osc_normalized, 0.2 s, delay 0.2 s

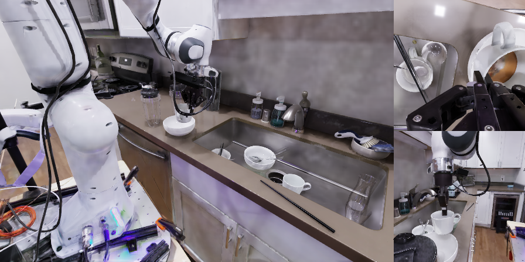R 442 181 152, -9 14 -99, -35 92 17, 4. Camera -25 -493 480, 53 71 -47, 80 -60 -1

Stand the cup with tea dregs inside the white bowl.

[-0.008, 0.060, -0.005, -0.003, 0.004, 0.000, 1.00]
